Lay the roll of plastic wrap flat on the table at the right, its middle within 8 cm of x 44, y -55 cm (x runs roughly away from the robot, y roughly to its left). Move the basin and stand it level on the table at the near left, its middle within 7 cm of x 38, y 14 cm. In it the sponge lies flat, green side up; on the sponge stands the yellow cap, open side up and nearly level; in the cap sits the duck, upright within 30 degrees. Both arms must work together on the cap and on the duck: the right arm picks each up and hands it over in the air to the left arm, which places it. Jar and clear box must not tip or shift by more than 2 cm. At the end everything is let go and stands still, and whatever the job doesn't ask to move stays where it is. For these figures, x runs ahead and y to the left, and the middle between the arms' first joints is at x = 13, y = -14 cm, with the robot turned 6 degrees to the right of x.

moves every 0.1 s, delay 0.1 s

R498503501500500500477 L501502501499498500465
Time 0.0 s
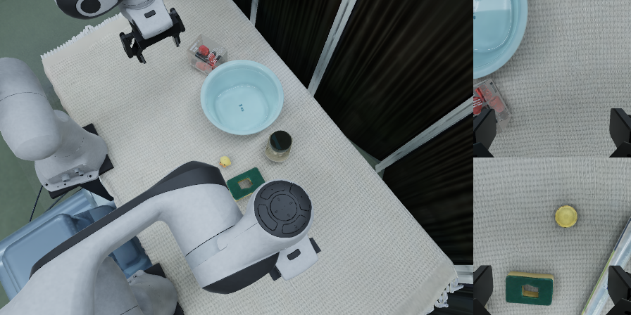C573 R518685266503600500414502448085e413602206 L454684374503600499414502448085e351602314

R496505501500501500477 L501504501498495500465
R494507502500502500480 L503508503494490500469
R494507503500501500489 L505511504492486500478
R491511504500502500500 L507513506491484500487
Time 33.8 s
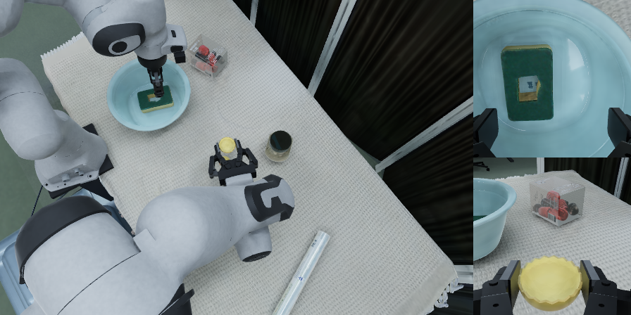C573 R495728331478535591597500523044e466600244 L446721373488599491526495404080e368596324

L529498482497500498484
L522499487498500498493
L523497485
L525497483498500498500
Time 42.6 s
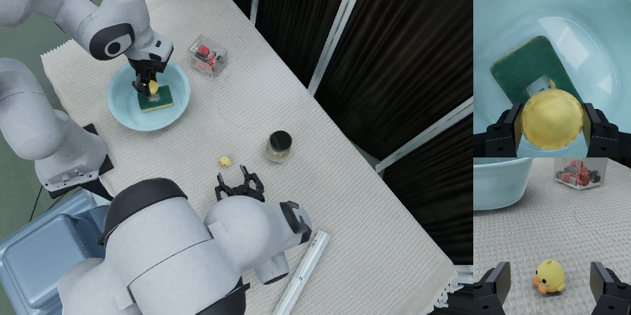C573 R498744315466535588593500536060e483609250 L435736379496598483477482404043e373594332

R501504500500499500500 L501508502500501500490
R501503500 L501507501
R501502500 L501503501
hold
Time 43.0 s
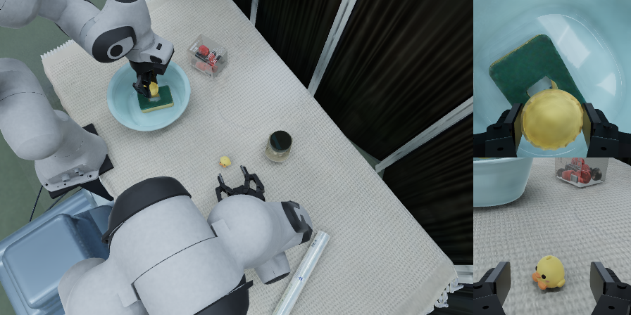C573 R498746315466535587593500537060e484610251 L435739379495598483476482405043e376594335

hold
hold
hold
hold
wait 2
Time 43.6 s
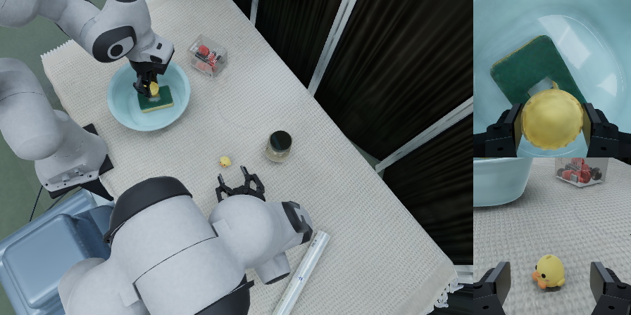C573 R498746315466535587593500537060e484610251 L435739379496598483476482405043e376594335

R498504504 L500503500
R497508507 L500506499
R495515515 L500509499
R494517518 L500509499
R495515515 L500507499
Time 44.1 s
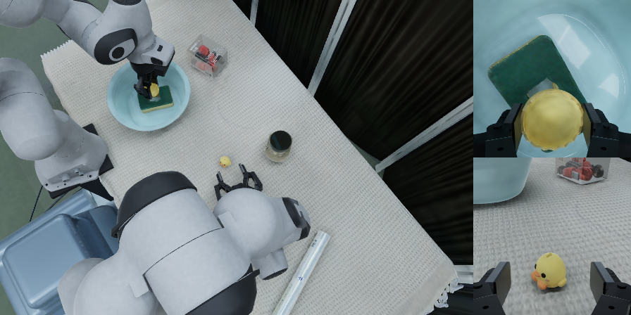C573 R497749317465534587593500537060e486612253 L435741379495598483476482405043e378594336

R496511512 L500507499
R498507510 L500507499
R496507510 L500507499
R497507509 L500506500
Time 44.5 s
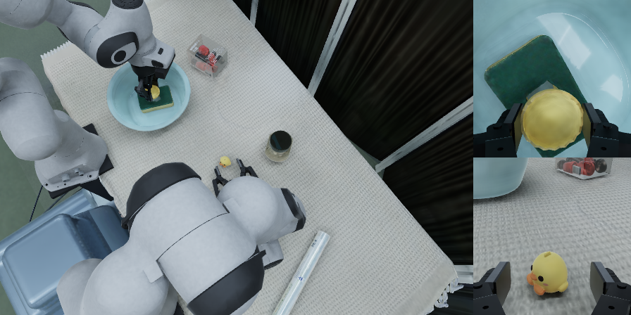C573 R495754323465534587593500537060e488617258 L435744379495598483476482405043e381594338

R498505506 L500504500
R499504506 L500505500
R498504506 L500506499
R498503506 L500506499
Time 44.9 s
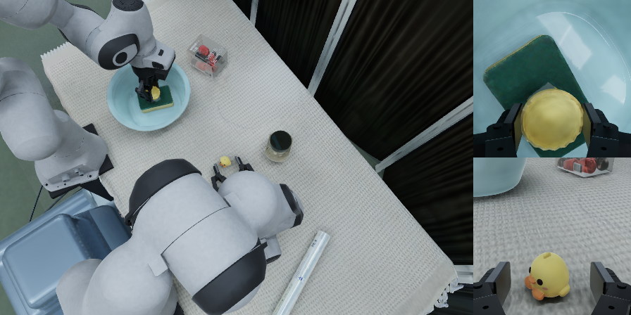C573 R494756326465534587593500537060e489618260 L435746379495598483476482405043e384594339

R499502503500500500460 L500506499
R500501501500500500460 L501505500
R500501501500500500460 L500504500
R500500501500500500460
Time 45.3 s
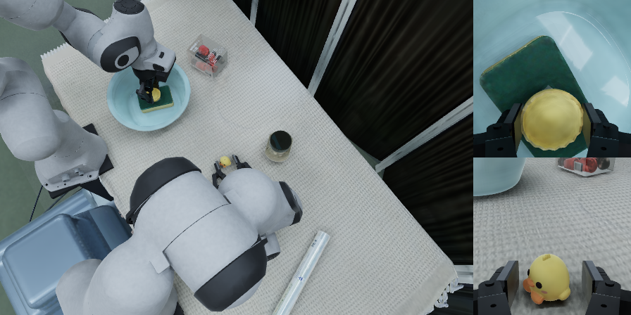C573 R493757327465534587593500537044e489619261 L435748379495598483476482405043e386595341

R500500500500500500461
R499500500500500500469
R499500500500500500476
R500500500500500500476
